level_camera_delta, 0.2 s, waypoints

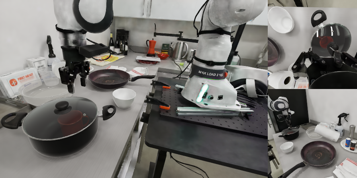R -208 251 467, -1 100 -4, -28 -4 -96, 70. Camera 432, 3 46 89, 100 -7 0

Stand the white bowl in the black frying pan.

R569505558494503502485
